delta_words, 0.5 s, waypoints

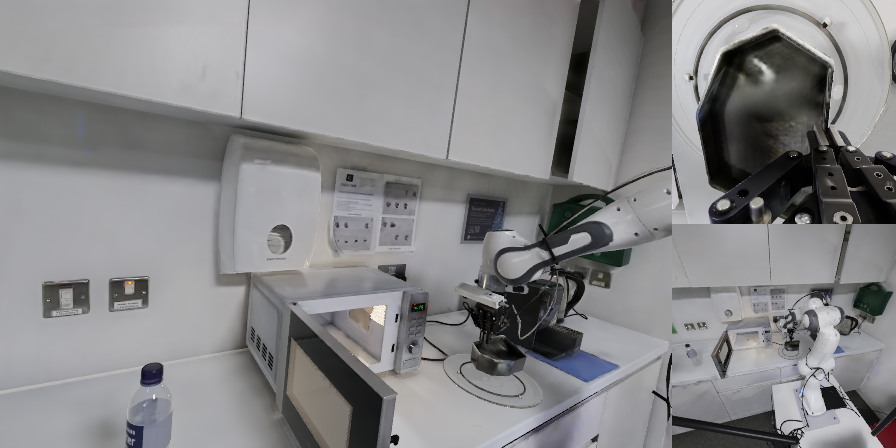R 500 411 951, 3 100 2, -53 0 85, 4. Camera 520, 1 11 99, 99 -10 0

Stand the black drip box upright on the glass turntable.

R left 10 down 27 near 4 tipnear 1 tipleft 2 close 4
